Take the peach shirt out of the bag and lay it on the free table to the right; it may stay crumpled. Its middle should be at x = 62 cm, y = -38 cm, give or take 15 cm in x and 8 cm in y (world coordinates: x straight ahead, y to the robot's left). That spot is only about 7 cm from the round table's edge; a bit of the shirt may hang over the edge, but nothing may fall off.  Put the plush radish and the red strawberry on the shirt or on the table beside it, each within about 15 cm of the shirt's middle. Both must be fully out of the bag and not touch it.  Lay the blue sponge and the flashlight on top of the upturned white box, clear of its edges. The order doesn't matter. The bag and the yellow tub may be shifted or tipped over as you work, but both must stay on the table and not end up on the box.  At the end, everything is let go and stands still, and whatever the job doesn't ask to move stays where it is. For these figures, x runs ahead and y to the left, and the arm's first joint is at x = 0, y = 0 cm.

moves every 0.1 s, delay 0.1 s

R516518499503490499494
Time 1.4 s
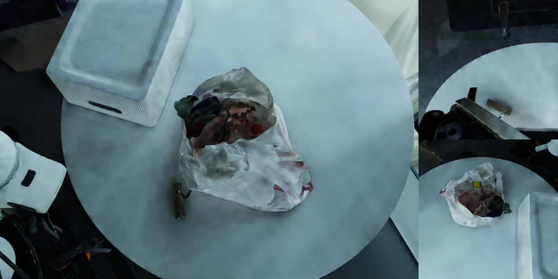C574 R429664265500599484451514586089e324589221

R532535498506480499494
R545551497508472499489
R550559495509468499493
R552561496509466499489
R553560497509465499494
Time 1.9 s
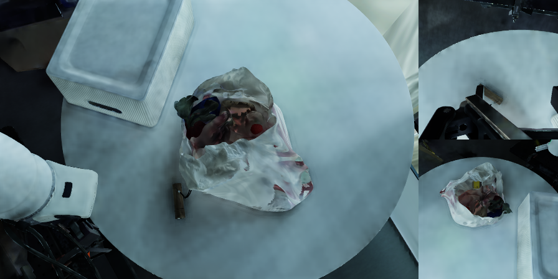C574 R445682265506600498425506566072e335585222

R554559498508465498489
R556559498508465498494
R554559499508464498488
R553558501509464498494
R553557504508466498491
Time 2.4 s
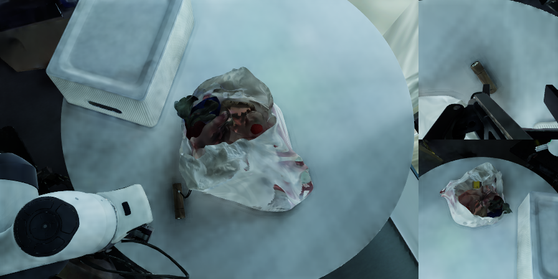C574 R459702265507599514405502531058e356580227

R553554506506470497500
R544540504502478497500
R540540508500479496500
R532531509500482496500
R532539514502479496500
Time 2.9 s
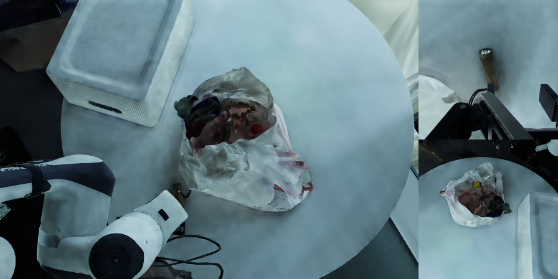C574 R470719269502597525400502503053e378581243

R527531510501483497500
R521522506500488498500
R515512503500493499500
R511503503501496499500
R508498503503497499500
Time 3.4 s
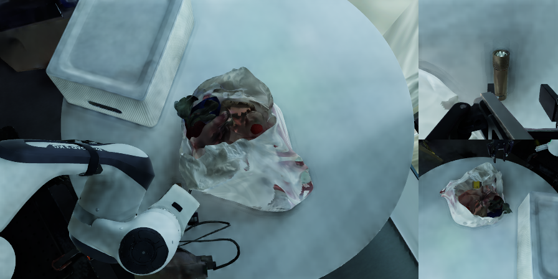C574 R475728270502597524401504489053e388585257

R507496503503498500500
R506496503503499500500
R506497502
R503499502
hold
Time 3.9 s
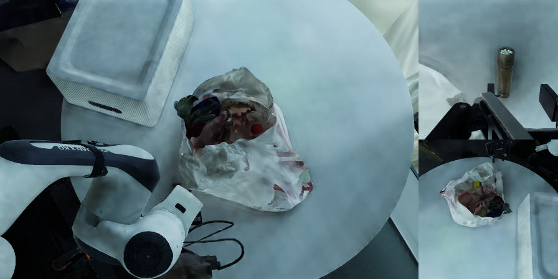C574 R477726271502596527401505488053e389585257

hold
hold
hold
hold
hold
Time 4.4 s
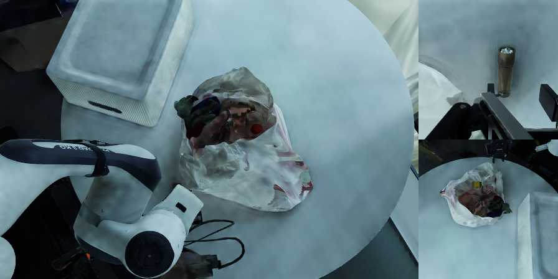C574 R477727271501596526401505488053e390585258

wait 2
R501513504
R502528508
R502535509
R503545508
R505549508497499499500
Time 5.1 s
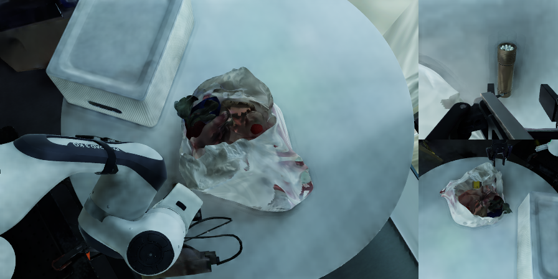C574 R476736276501596529401504489053e394589263

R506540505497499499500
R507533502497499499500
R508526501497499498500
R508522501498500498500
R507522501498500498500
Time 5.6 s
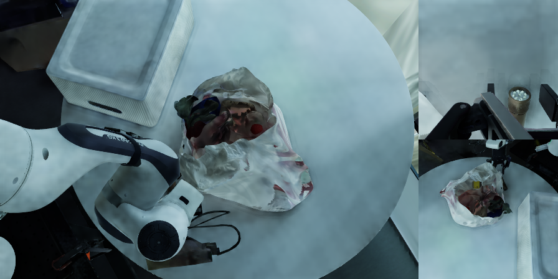C574 R476747278500596528401503488053e401596271

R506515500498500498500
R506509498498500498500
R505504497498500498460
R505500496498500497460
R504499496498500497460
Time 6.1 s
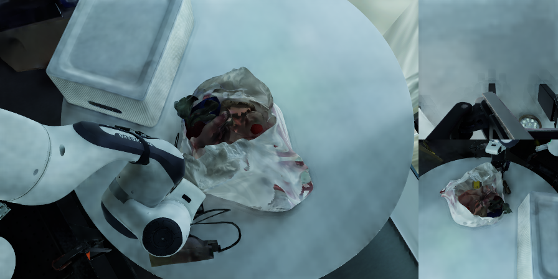C574 R477751279499596527401503488042e404599273

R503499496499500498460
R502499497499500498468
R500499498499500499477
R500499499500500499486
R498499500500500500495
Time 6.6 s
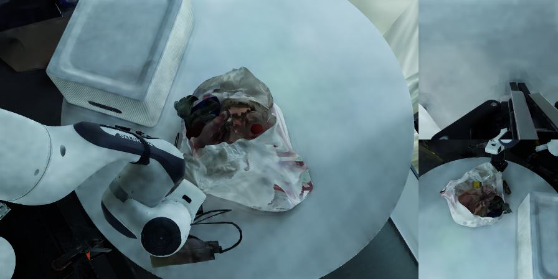C574 R478751278502597526401505488000e404598272

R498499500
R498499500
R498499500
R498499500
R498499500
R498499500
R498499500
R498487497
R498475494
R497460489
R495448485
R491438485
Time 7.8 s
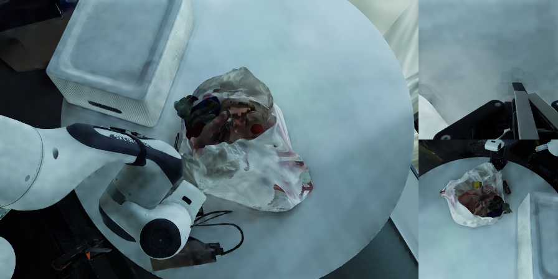C574 R480745275503597525401506486000e400594268

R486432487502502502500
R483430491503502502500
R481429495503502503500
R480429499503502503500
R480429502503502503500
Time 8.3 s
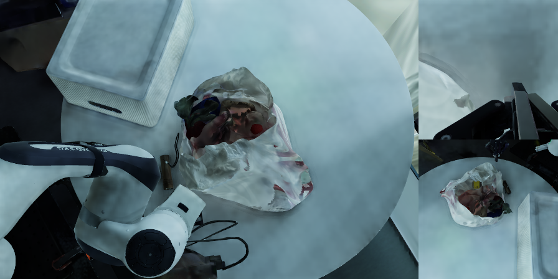C574 R479721269503597524401507486000e386584252

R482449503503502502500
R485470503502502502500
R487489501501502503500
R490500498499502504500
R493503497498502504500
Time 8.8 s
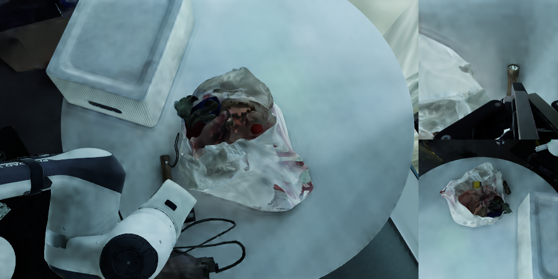C574 R476707271504596528401508486000e375579239

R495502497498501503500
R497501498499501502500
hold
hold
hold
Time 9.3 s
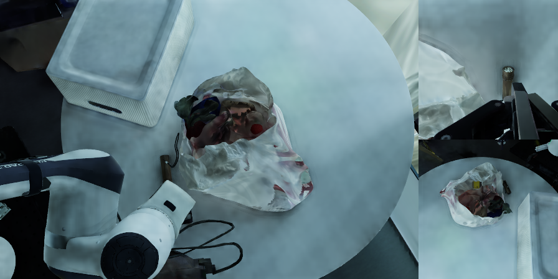C574 R474708270502596527401505488000e375579238

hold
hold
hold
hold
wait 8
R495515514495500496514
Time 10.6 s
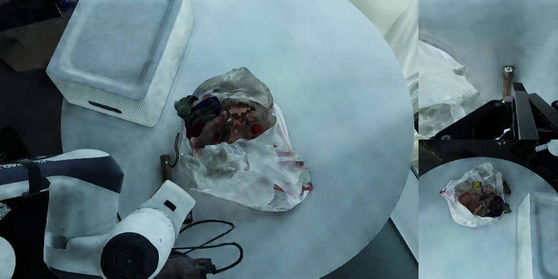C574 R474708270502596526401506488001e375580240

R490529528491500491510
R485543541487500486518
R480553547484500484509
R479557546483500483519
R480558544483501483511
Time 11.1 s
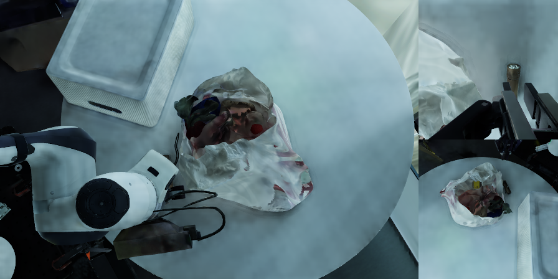C574 R470718284516598513403518485021e377580247

R482558543485501483520
R484557544485501482512e507531606
R490544532490501486510e501528590
R496531521493500490500e496524572
R504519511495500493500
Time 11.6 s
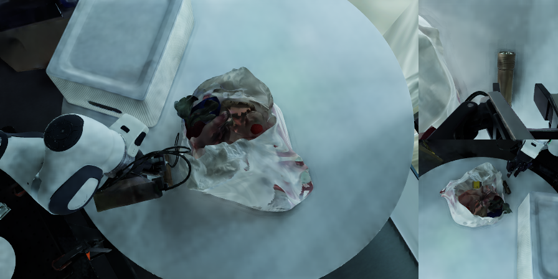C574 R462734298531595498406530482042e381585266

R510509502497500495500
R511504498499501496500
R508502498501501497500
R504503499
R502504500
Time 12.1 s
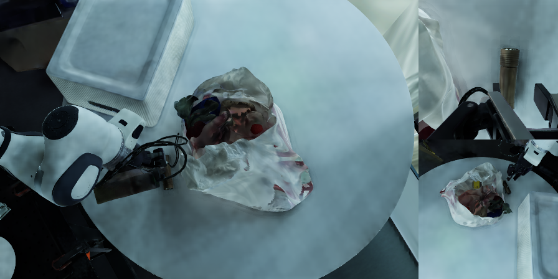C574 R464735298535594496408534481042e380588275

R499504500
R498504500
R498502501
R498501501
R498500501
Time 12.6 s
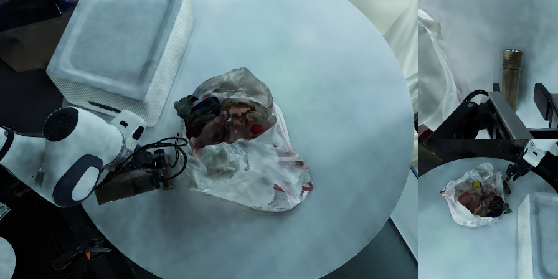C574 R465736298536593496408535481042e380589277

R498500501
R498500501
R498500501
R498500500
hold
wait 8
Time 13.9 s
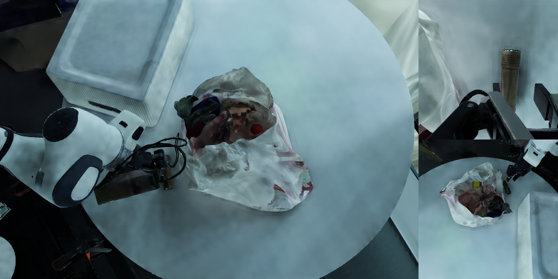C574 R464736298536593496408534481042e381589277

hold
R505513499
R511527497
R513528495
R517529493497499499500
R518528496496498499500
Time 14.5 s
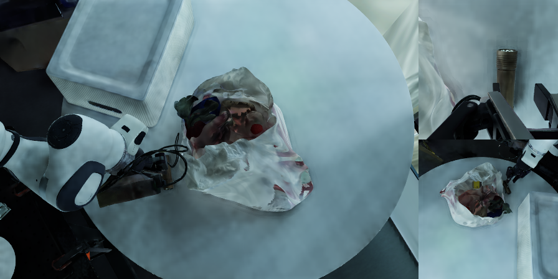C574 R465742297534594498407533484042e386592279

R518528499496498499500
R518529500496498499500
R516523499497498498500
R513518499497498498500
R511513499497498499460
